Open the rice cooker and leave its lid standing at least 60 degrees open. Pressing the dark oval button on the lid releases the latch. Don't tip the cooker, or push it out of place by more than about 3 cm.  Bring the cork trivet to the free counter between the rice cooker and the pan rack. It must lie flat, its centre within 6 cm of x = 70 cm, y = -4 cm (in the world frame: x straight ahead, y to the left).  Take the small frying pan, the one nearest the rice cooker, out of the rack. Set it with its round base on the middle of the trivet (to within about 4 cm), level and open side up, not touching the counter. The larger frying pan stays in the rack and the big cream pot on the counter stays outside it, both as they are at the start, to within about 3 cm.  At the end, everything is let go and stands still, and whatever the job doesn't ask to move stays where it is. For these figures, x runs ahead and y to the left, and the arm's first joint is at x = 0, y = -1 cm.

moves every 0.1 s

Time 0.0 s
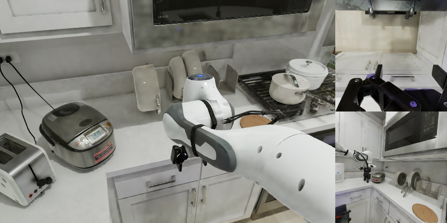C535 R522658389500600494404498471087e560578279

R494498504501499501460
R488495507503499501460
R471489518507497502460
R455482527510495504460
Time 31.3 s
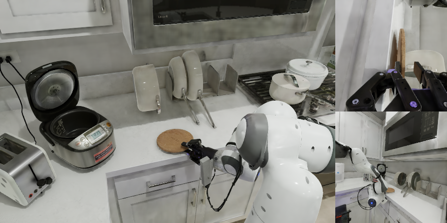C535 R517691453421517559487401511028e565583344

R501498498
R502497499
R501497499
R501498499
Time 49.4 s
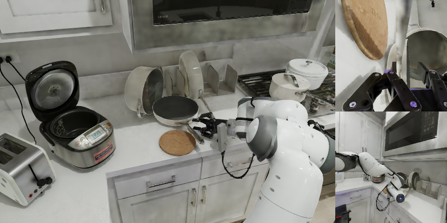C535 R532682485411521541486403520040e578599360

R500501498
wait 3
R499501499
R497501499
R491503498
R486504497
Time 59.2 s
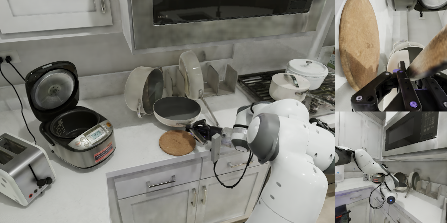C535 R522678469410510543493401508012e575591352

R497497430
R498496429
R498496429
R498496429
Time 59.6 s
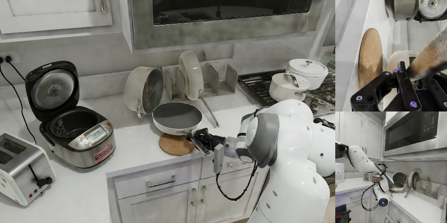C535 R522678453410510543493401508012e571584343

R498496429
R498496429
R498498434
R498500440
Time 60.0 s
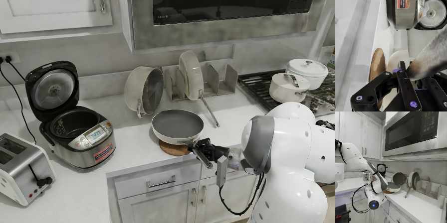C535 R522679437410511542492401508012e565579335

R499505454
R499509467
R499511478
R499511485
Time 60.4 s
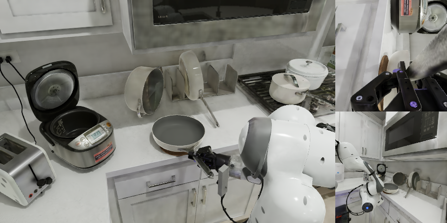C535 R523682430410512543490401508012e563578332

R498509488
R498509489
R498507490500500501536
R498506490500500501537
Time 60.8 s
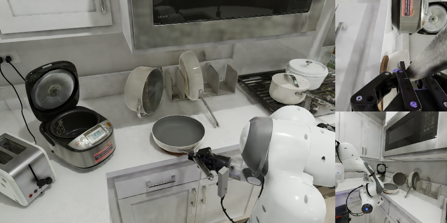C535 R523682430410511543491401505018e564578332

R498506490499500501536
R499510490497501500526
R500512490496501499516
R500515489496501498507
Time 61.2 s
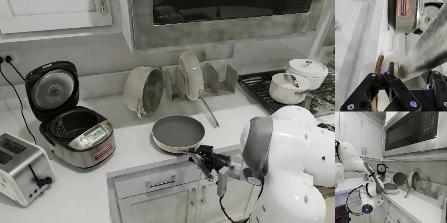C535 R522680430410508543493400503049e564578332

R500515489496500498500
R500514490496500498500
R500511493497500498500
R500508496498500498500
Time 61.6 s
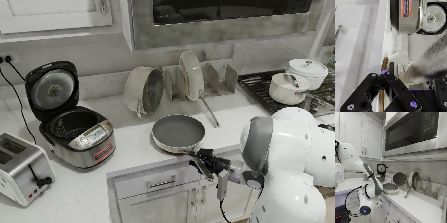C535 R522683428411510544492400506049e564578332

R500504499
hold
hold
hold
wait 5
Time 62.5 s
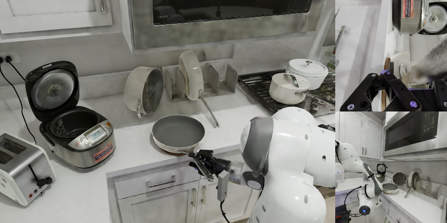C535 R522684427411511544491401507049e564578332

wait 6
R504500500
R509499501
R522498502
R534498504
R545494507500500499460
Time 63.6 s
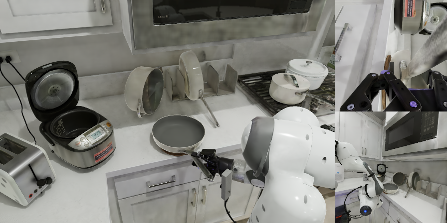C535 R527684428411514543488401506047e565578332

R549491509501499498460
R533477518506494488460
R515465525509489478466
R498454532512485468476
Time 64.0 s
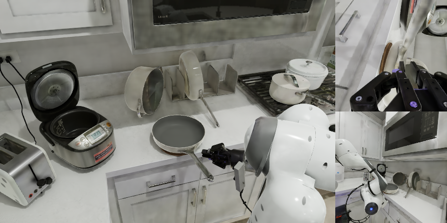C535 R538679433411524539473404499009e564577329

R488448535514483461487
R480448536515483458500
R477452535515483457500
R470465535514484459500
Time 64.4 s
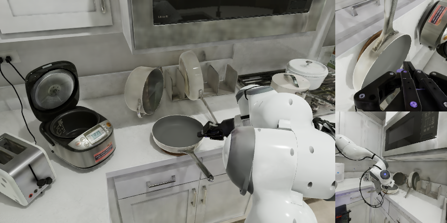C535 R532663445423557530437427476001e552574322

R465476537513485462500
R453492540512486466500
R444503543511486468500
R438511545510486471500
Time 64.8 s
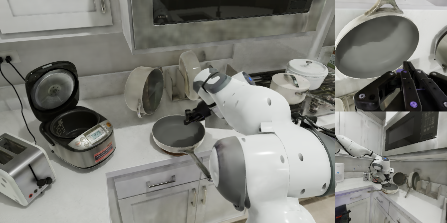C535 R517657455448580530418463457001e546574321

R434516549510487472500
R434519551509491477500
R435521553508495481500
R437524553506502487500
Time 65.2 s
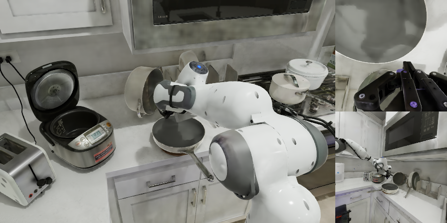C535 R498657466469588537416492447001e547576329

R439527553505507491500
R443531552504514496500
R445534552503519500500
R447536552503523502500
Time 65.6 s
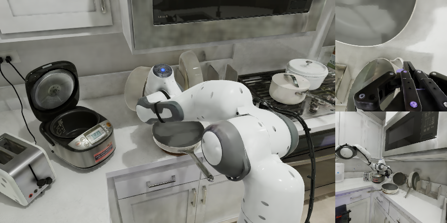C535 R475660479481585549409504459001e543583346

R448537552504526503500
R452536549504525503500
R457536546503524502500
R471534538501519500500
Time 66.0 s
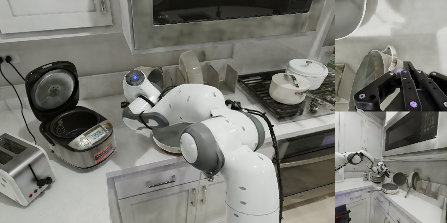C535 R460663489487581558402500478001e534591356

R484531532499515499500
R497528523498510497500
R507526517497506496500
R512525511497504496500
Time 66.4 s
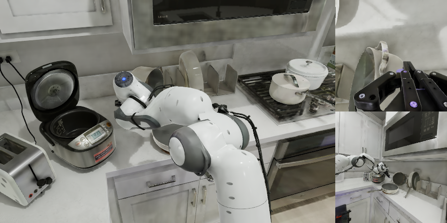C535 R452665495491579561401498488001e527598361

R513525508496503496500
R513526505496503495500
R512527504496503495500
R509524503497502496500
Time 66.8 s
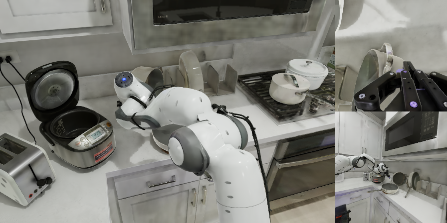C535 R454667496494580560400500490001e527599362

R505517502498501498500
R502508501
hold
R500496499
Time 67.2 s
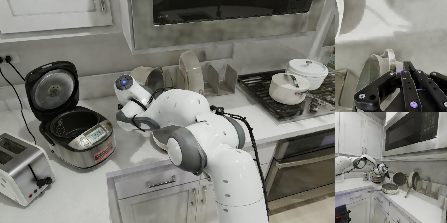C535 R455672497496581558400501491001e526601364

R500496499
R501498498
R501500498
R502500498
R502500498
R502500498
R501500498
R501500498
R501502499
R501503500
R501508505
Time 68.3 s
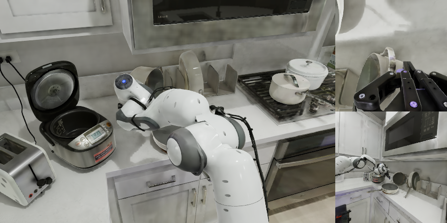C535 R455671498496581559400501491001e526601364

R500512509
R500516513
R499519517
R501515517
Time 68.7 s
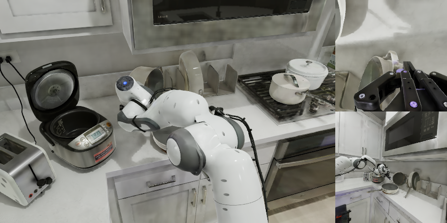C535 R457675499497582558400502492001e526603365

R504510515501497501500
R508504513501496501500
R510501511501496501500
R514500510501495502500
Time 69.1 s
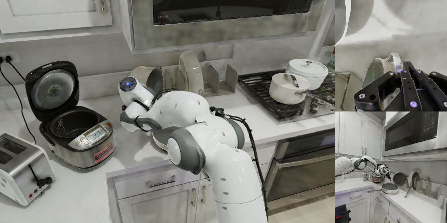C535 R460676501498582558400503492001e526604366

R517501508501494502500
R520501506500494502500
R523502503500493502500
R523500501499493503500
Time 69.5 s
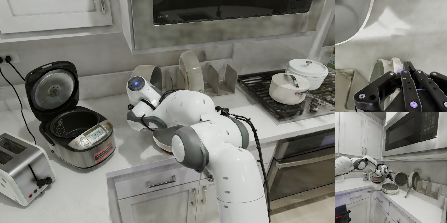C535 R467677504497581559401504489001e530603367

R523499500499493503500
R522499500499493503500
R521499500499493503500
R519499501499493503500
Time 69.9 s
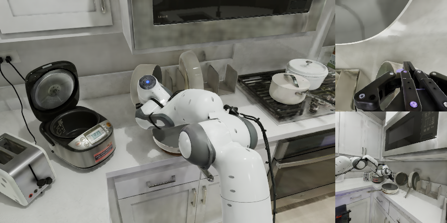C535 R476677506494581558401504485001e535602367

R518499502499493503500
R516498504500493503500
R515498504500493503500
R512498504500494503500
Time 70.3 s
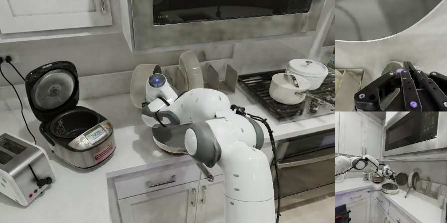C535 R483677508492582557402504480001e538602368

R510498504500494503500
R505498503500495503500
R502499503500496503500
R498500502501496503500
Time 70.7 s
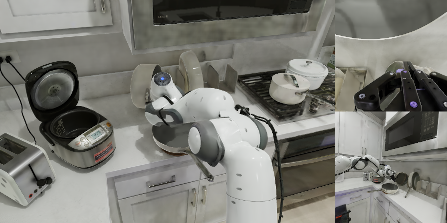C535 R486676510491582557402504478001e541602368

R496500501501497503500
R495500501501497503500
R495500501500497503500
R495500501500497503500
R496500501500498503500
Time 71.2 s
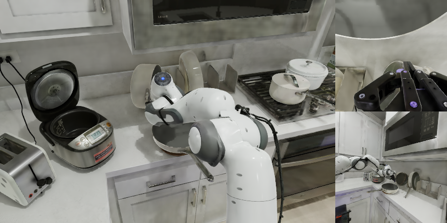C535 R485676509489582556403503477001e541602368

R497500501501498503500
R498501501
R499502501
hold
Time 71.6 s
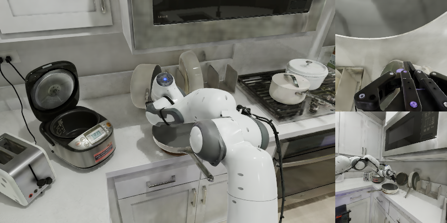C535 R485676510487581557403501475001e542602368

hold
hold
hold
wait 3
R499497498500502500539
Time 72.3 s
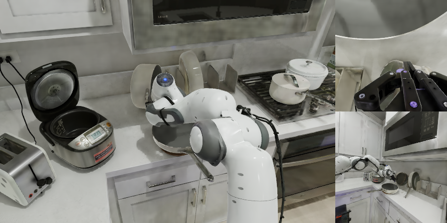C535 R485676510486581557403501475002e541602368

R498494495501504500539
R495486486502509499535
R493479478504515498526
R489471475506519497516
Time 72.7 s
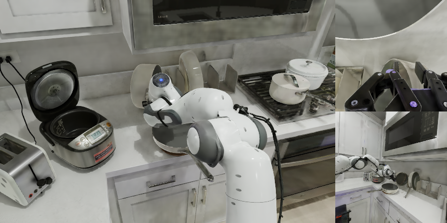C535 R482674508490580559402501482037e539600367

R487466473506522496507
R485464482506523496500
R484464491506525495500
R485467501506523496500
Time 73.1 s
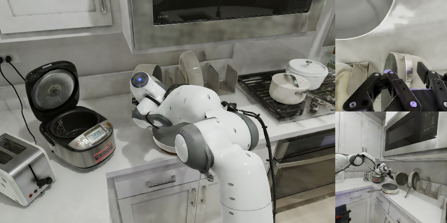C535 R475667502501578563400503498040e531596361

R485469509507521496500
R490476513506516497500
R494483515505513497500
R499490515504509497500
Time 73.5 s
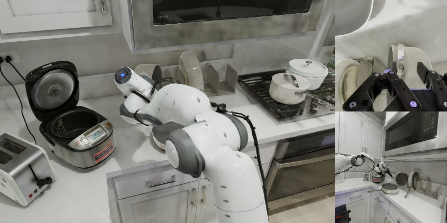C535 R469659502512576564401504514040e525598360

R503494513504507497500
R504495511504506497500
R504495508503505497500
R504494506503505497500
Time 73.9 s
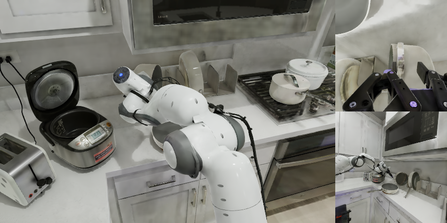C535 R469659504514575565401504516040e524600361

R503494505503504498500
R502495504503503498500
R501497503
R501499502
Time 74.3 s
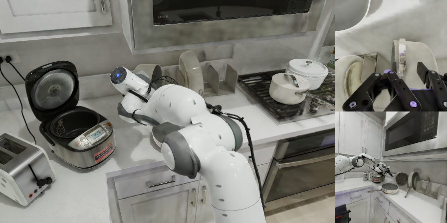C535 R470658505517573566402506519040e523600361

hold
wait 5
R500502500
R501503501
R502506505
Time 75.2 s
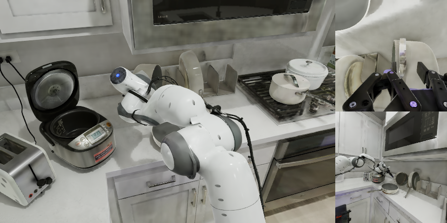C535 R470658505518573566402506519040e522601362

R503510508
R504513513
R504516517
R503516518
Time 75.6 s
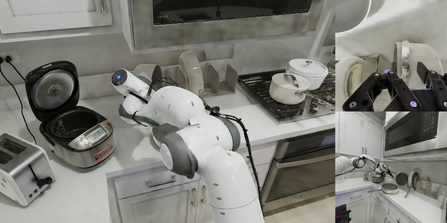C535 R471661507519573566402507520040e522602363

R502515518
R500510515
R499506513
R498502510501498502461
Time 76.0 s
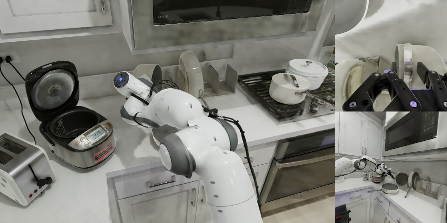C535 R473665510520573565403507521038e521606366

R497500507500498501461
R497499506500497501465
R498500504500497501475
R498501503500497501485
